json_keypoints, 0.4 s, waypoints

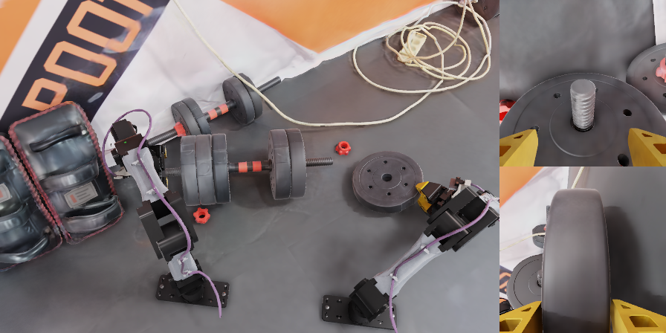R 361 -397 75, 65 72 -23, -5 -27 -96, 43. L 292 359 159, 41 -17 -90, 91 19 38, 62. Camera -361 20 1265, 53 7 -84, 13 -99 0
{"right": {"points": [283.2, -484.2, 102.6, 362.8, -389.1, 105.2, 359.9, -405.8, 44.7]}, "left": {"points": [243.1, 379.1, 266.0, 329.4, 366.5, 174.0, 255.4, 350.7, 143.1]}}

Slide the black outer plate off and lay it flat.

{"right": {"points": [281.7, -479.0, 93.2, 362.5, -380.0, 116.7, 355.6, -401.6, 19.5]}, "left": {"points": [243.2, 379.2, 266.3, 329.9, 366.7, 174.5, 255.2, 350.8, 143.2]}}
